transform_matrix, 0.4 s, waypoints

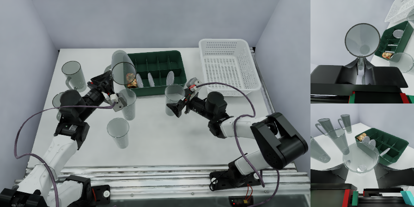R 330 -95 147, 69 72 -8, 72 -69 0, 79. L 342 148 319, 72 -69 8, -26 -37 -89, 13. Camera -181 50 928, 53 -7 -84, -12 -99 1
right matrix: 0.058 0.724 0.687 0.330 0.057 -0.689 0.722 -0.095 0.997 -0.002 -0.081 0.147; gripper: 0.079
left matrix: -0.649 -0.256 0.716 0.342 -0.619 -0.369 -0.693 0.148 0.442 -0.894 0.081 0.319; gripper: 0.013

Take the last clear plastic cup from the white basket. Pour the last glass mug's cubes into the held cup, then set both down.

right matrix: 0.049 0.718 0.694 0.330 0.061 -0.696 0.716 -0.098 0.997 0.007 -0.078 0.129; gripper: 0.077
left matrix: -0.386 -0.442 0.810 0.303 -0.627 -0.519 -0.581 0.195 0.677 -0.732 -0.077 0.264; gripper: 0.000
